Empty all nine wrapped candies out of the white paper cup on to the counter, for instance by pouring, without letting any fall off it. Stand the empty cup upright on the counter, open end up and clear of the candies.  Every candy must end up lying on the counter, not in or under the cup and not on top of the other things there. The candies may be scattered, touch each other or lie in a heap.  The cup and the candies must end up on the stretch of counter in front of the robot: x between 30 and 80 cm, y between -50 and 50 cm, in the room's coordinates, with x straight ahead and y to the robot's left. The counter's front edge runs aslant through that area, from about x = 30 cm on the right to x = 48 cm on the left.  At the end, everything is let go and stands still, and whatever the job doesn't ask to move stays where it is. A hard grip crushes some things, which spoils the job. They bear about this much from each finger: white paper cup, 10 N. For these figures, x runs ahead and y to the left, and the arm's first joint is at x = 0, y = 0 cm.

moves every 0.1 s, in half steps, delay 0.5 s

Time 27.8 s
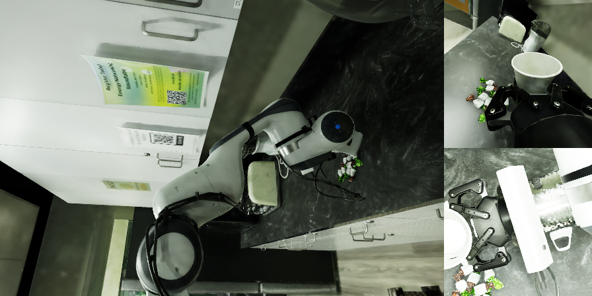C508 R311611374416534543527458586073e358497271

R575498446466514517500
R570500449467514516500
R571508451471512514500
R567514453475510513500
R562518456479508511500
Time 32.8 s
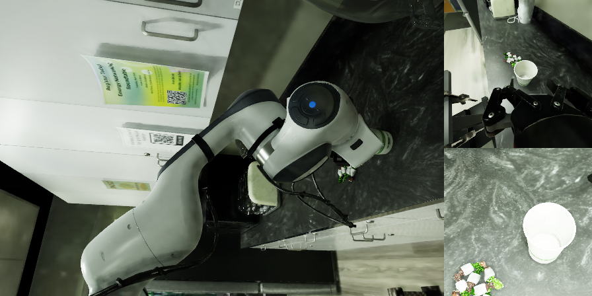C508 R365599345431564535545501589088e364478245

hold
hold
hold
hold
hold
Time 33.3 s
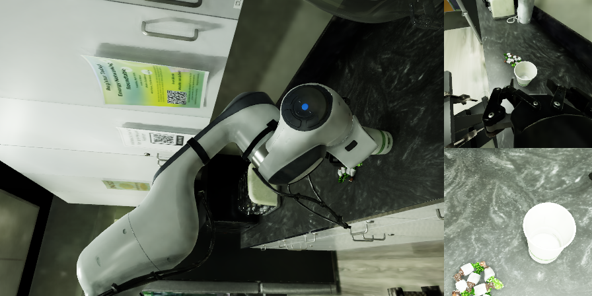C508 R365598344432564535546500589088e364477243

hold
hold
hold
hold
hold
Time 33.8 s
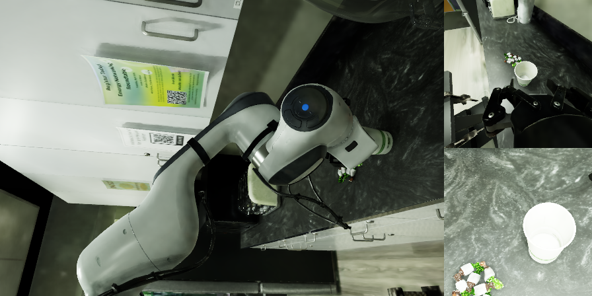C508 R365598344432565535546501589088e364477243

hold
hold
hold
hold
hold
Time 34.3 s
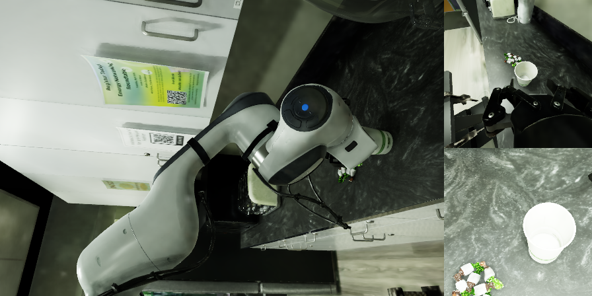C508 R365598344432565535546501589088e364477243

hold
hold
hold
hold
hold
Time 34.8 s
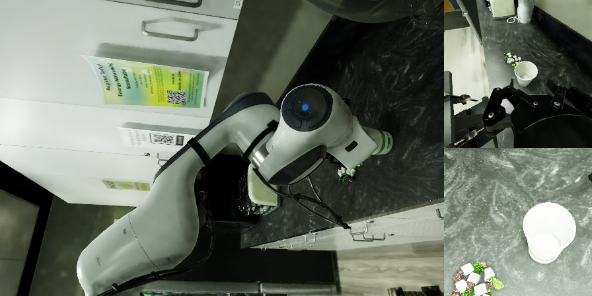C508 R365598344432565535546501589088e364477244

done
